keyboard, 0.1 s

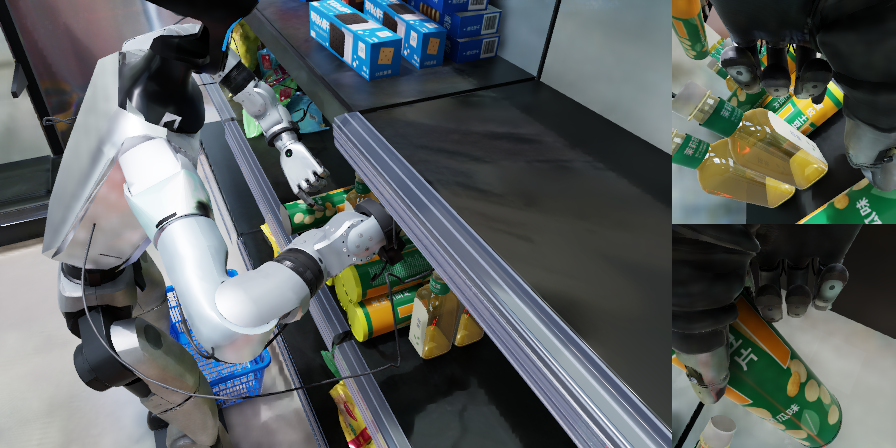R 164 420 541, 68 69 23, -53 69 -49, 61, tips -12 -56 143, -11 -143 140, 8 -81 91, 21 -85 88, 33 -90 77. L -39 590 826, 55 74 38, 37 20 -91, 62, tips -44 77 112, -36 161 108, -15 99 72, 1 101 74, 16 98 65. Camera 710, 0 63 78, 100 0 0

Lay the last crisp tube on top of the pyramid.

R> a8 f3 w16 k6 q5 l2 x21 L> d5 f7 w7 i1 q1 z3
